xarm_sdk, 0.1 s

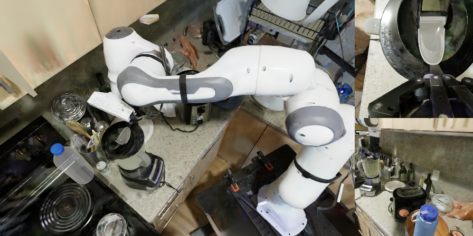R 453 436 361, -10 16 -98, 83 55 1, 0. Camera 7 495 1032, 48 -27 -84, -50 -87 0
arm.set_servo_cartesian([452.7, 436.4, 361.0, 179.6, -10.7, 123.6])
arm.set_gripper_position(2)

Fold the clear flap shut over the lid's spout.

arm.set_servo_cartesian([445.8, 443.6, 376.0, 180.2, -9.8, 123.0])
arm.set_gripper_position(3)
